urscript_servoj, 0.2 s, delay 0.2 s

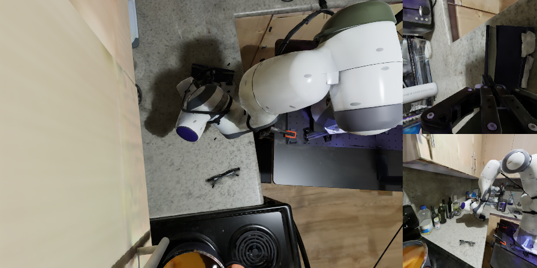R joints 30 30 -22 -127 -47 119 54, 456 -113 79, -20 -80 -56, 7 56 -82, 2. Camera 474 272 1036, 1 -15 -99, -100 -5 0
servoj([0.5232, 0.5236, -0.3873, -2.2116, -0.8122, 2.0742, 0.9390])
rq_move(248)

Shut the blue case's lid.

servoj([0.5299, 0.5698, -0.3898, -2.1700, -0.8184, 2.0666, 0.9663])
rq_move(254)
